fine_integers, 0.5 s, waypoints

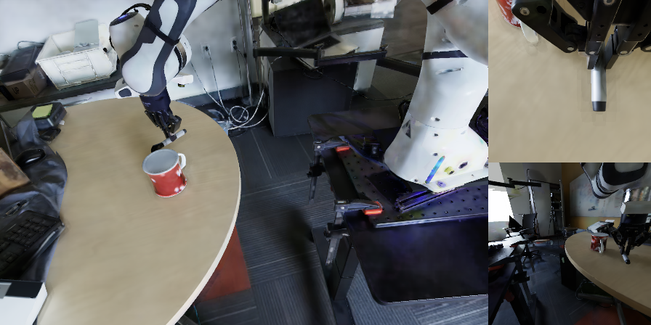R 630 -238 51, -2 -3 -100, 77 -64 0, 15. Camera 402 467 572, 2 -72 -69, -99 8 -11
63012,-23841,5135,28288,13223,-566,1513

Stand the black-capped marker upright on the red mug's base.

61516,-19651,14564,29625,14960,5526,0
